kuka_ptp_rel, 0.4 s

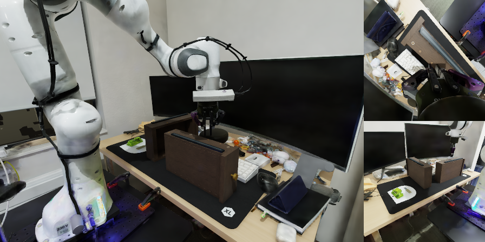R joints -5 -13 -21 -141 -6 130 -63, 411 -199 228, 1 0 -100, -66 75 -1, 19. Camera -164 -589 488, 70 65 -29, 67 -74 -3

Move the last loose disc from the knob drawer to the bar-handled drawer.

PTP_REL {A1 -0.05, A2 0.21, A3 -0.20, A4 0.19, A5 0.04, A6 0.04, A7 -0.29}
GRIP(19.3)
